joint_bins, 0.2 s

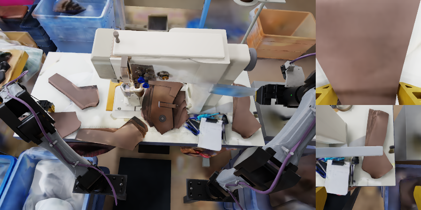R joints -40 89 108 -87 -19 -36, 273 -385 307, 48 3 -87, 1 -100 -3, 93. L joints 50 127 96 -62 8 -38, 277 526 15, 7 -14 -99, 100 -1 7, 59. Camera -94 7 864, 49 1 -87, 5 -100 2

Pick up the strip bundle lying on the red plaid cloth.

125 89 91 144 93 156 255 129 118 141 106 133 136 105
